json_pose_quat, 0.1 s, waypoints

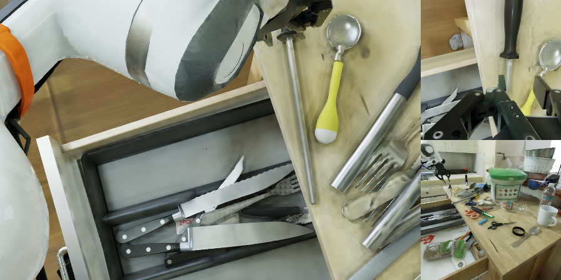R 644 338 81, 28 -14 -95, 86 -42 31, 39. Camera 434 189 766, 8 12 -99, 84 -55 0
{"arm": {"position": [0.644, 0.338, 0.081], "rotation": [0.135, 0.837, 0.524, 0.081], "gripper": 0.039}}

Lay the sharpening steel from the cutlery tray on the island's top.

{"arm": {"position": [0.624, 0.340, 0.131], "rotation": [0.131, 0.840, 0.521, 0.079], "gripper": 0.045}}
